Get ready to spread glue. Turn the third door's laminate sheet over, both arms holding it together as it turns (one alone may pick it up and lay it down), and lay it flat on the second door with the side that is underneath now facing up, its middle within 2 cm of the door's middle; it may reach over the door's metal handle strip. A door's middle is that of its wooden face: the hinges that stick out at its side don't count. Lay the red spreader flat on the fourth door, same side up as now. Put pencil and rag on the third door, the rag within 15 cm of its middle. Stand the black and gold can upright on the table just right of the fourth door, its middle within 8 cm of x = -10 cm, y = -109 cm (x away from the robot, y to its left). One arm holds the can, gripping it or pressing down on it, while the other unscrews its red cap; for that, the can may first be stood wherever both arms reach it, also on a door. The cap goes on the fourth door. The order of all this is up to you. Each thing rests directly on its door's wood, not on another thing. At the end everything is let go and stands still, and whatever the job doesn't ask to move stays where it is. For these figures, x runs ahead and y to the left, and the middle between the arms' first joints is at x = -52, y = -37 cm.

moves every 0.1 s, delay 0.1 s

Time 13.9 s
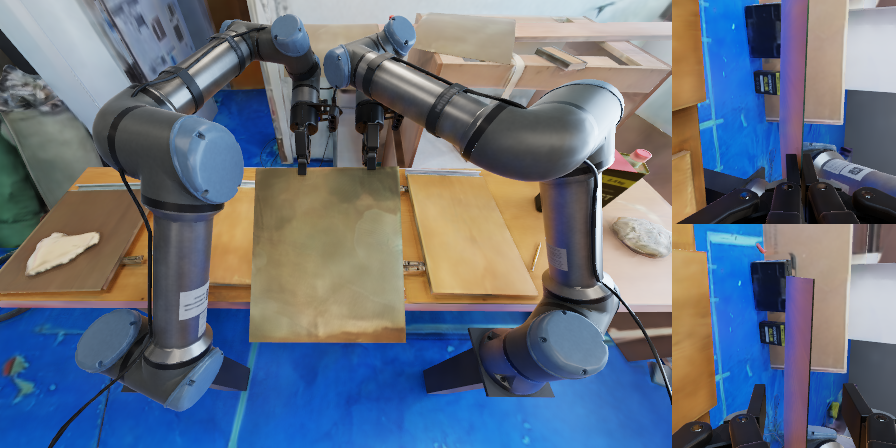C554 R521615368497546411499411454055 L478615370497545411499411455003

hold
hold
hold
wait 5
R512499500500500500505
R524499501500500500505
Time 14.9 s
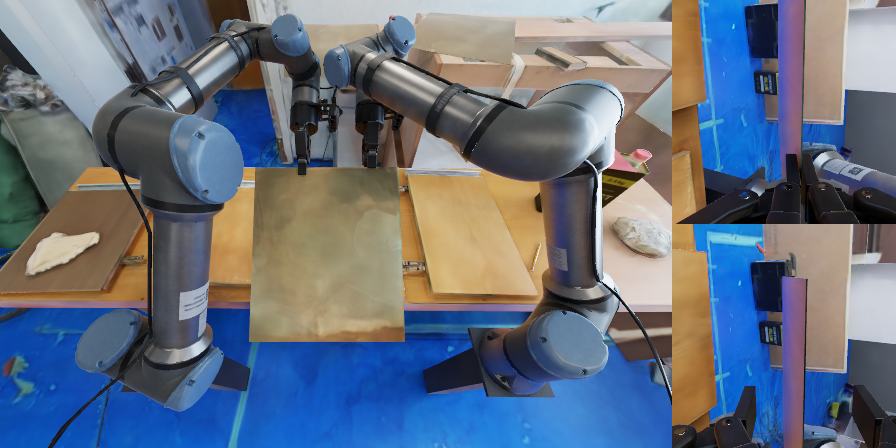C554 R522615368497546411499411454061 L478615370497545411499411455003

R547498502500500500516
R560497502500500500511
R573496505502503498518 L491500508
R574495507504506496509 L483500517501500500497
R573495512507512492510 L467501533503501501497
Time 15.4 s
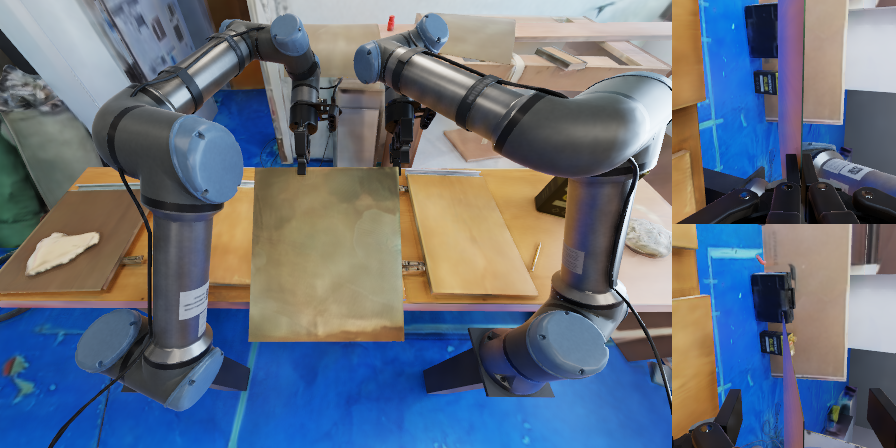C554 R544614369496546412497411454080 L476615371497545411499411455003

R570495514509516490500 L458503543504501502497
R569495518511520488500 L446504551505502502497
R568495519513521487500 L441504553504501502497
R567496520513522486500 L436505550504501501497
R567496519513523486500 L434506548503501501497
